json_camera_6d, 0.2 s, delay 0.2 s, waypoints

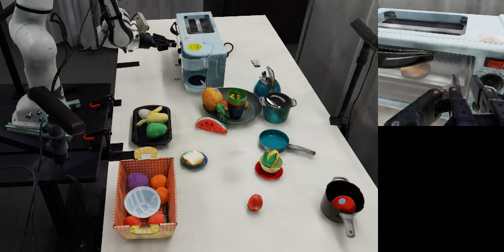R -73 -380 1703, 92 1 38, 30 61 -73, 22. Camera 962, 0 -77 -64
{"arm": {"position": [-0.073, -0.380, 1.703], "rotation": [0.238, -0.791, -0.564, 0.298, 0.612, -0.732], "gripper": 0.022}}

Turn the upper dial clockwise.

{"arm": {"position": [-0.081, -0.352, 1.692], "rotation": [0.079, -0.762, -0.643, 0.163, 0.646, -0.746], "gripper": 0.028}}
